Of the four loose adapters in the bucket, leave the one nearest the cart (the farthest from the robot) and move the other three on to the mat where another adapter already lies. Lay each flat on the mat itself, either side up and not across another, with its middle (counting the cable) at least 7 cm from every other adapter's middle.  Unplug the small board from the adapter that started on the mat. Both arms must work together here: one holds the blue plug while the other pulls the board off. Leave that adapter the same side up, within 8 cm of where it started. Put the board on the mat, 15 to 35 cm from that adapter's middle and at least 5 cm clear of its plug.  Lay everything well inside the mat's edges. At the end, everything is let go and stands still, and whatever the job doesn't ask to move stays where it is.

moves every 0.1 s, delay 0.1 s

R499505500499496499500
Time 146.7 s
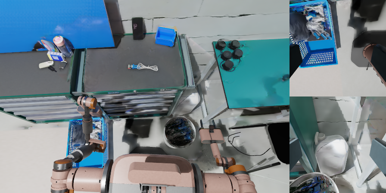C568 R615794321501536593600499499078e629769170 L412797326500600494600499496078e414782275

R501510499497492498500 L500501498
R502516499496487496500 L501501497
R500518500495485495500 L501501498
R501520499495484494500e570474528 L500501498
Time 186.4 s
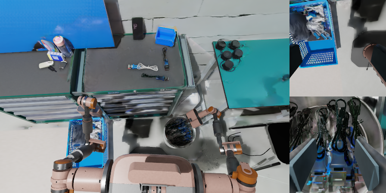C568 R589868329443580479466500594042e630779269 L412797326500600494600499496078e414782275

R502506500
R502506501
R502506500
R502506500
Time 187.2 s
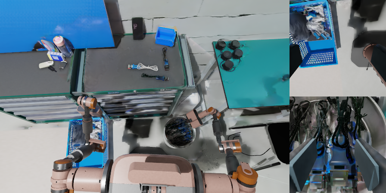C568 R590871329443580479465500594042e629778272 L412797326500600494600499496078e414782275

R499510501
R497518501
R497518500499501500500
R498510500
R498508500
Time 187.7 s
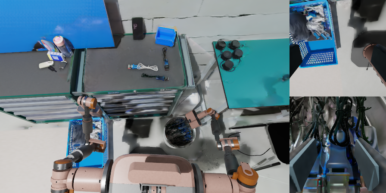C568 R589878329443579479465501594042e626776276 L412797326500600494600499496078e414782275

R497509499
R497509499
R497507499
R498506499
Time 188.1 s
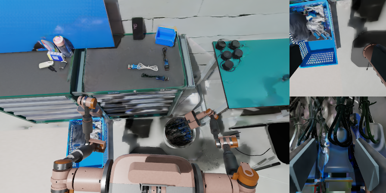C568 R588881329443580479465500594042e624775279 L412797326500600494600499496078e414782275

R498506499
R498506500
R498506500
R499503500
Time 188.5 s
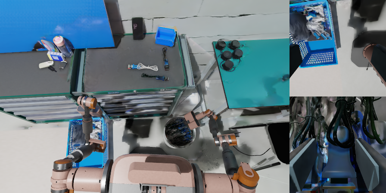C568 R588884329443580479465500594042e622773281 L412797326500600494600499496078e414782275

Re501502497
Re501503495
R501501498
hold
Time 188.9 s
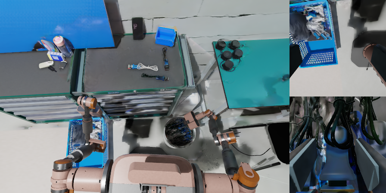C568 R587884329443579479465500594042e622773282 L412797326500600494600499496078e414782275

hold
hold
hold
R500500500500501500460
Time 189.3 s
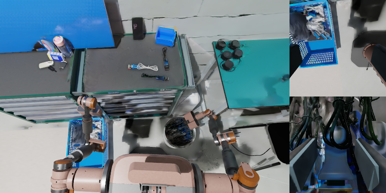C568 R587884329443580479465500594042e622773282 L412797326500600494600499496078e414782275

R500500501500501500460
R500500500500500500470
R500500500500500499470
R500500500500500500470
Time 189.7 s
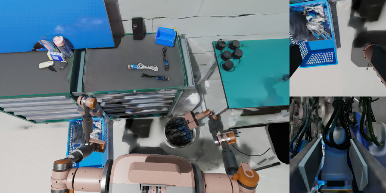C568 R587884330443580479466500594030e623774280 L412797326500600494600499496078e414782275

R500486500
R500473500
R495459498501500500490
R490451497501501500490
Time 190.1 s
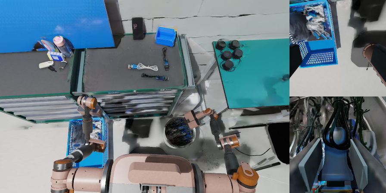C568 R586874330443580479468502595030e629777273 L412797326500600494600499496078e414782275

R481452495501503500490
R472454495501504500490
R470454494502504500490
R469453495502505500490
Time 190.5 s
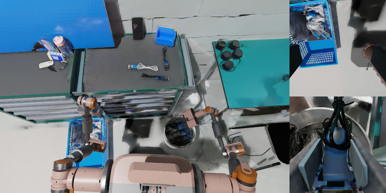C568 R575854328442580484474501597030e635780263 L412797326500600494600499496078e414782275

R473452496501505501490
R476450498501505501490
R481447501501506501490
R484445502501506501490
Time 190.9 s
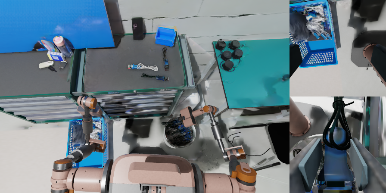C568 R565833328440579489483501599030e636782259 L412797326500600494600499496078e414782275

R489446504501506501490e496500503
R492445506502505502490e495498507
R494443507502506502490
R494443507501506502490
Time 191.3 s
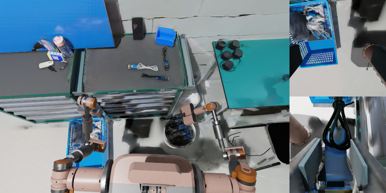C568 R562811330438578495493501600030e635780262 L412797326500600494600499496078e414782275

R495444508501506502490
R496444508501506502490
R495444507501506502490
R495443508502506501490
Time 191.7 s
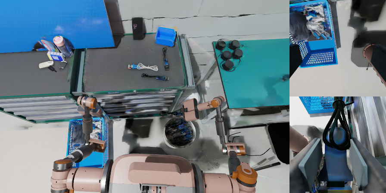C568 R560788333436576501503501600030e634777270 L412797326500600494600499496078e414782275

R495443508502506501490
R495443508501506502490
R495444508501506502490
R495444507502506502490
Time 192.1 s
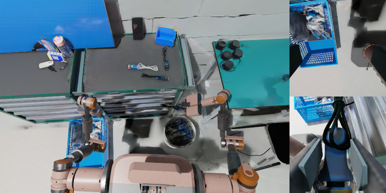C568 R558765337435575508513502599030e630770282 L412797326500600494600499496078e414782275

R495444512502509502490
R495445516501512501490
R494454521501515501490
R494461525502517501490
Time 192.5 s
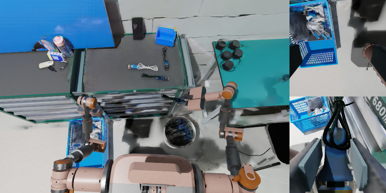C568 R556744343435574519530502595030e626761294 L412797326500600494600499496078e414782275

R495472526502518500490
R496479526502518500490
R496486526501517500490e483491509
R496489526501517500490e481493508
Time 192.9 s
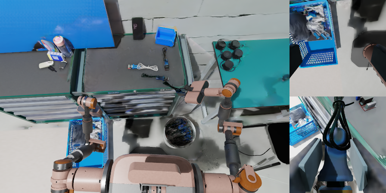C568 R555735355443573537555500584030e621754300 L412797326500600494600499496078e414782275

R496492526500518500490
R496494526501518500490
R497497526501518500490
R497498526501518500490
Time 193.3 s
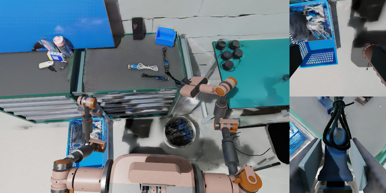C568 R555733366455573551576501565030e614752303 L412797326500600494600499496078e414782275

R497499526500518499490e476497503
R497500526500518499490e473496503
R496499526500518500490
R496499526501518500490
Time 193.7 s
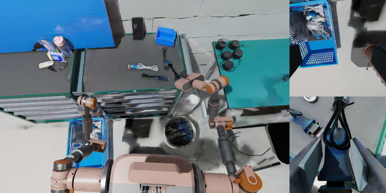C568 R554733378471574561591501543030e606749305 L412797326500600494600499496078e414782275

R498501526501518499490
R496502527500518499490
R496509524498515499490e477493502
R497514519497512499490e479496499
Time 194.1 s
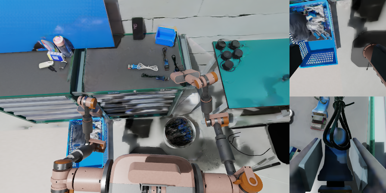C568 R554734389488574566598499518030e600746307 L412797326500600494600499496078e414782275

R497514514497509500490
R498510510498506500490
R499509506498503500490
R500510503
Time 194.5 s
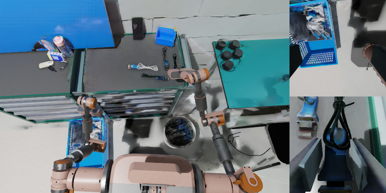C568 R554740393494577563600500509030e595745307 L412797326500600494600499496078e414782275

R500510501498501499490
R500507501
R500506501499500500490
R500506501
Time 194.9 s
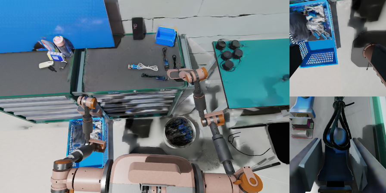C568 R554743394495578562600499508030e595745307 L412797326500600494600499496078e414782275

R500506501499500500490
R499507501498501500490
R499504501
hold
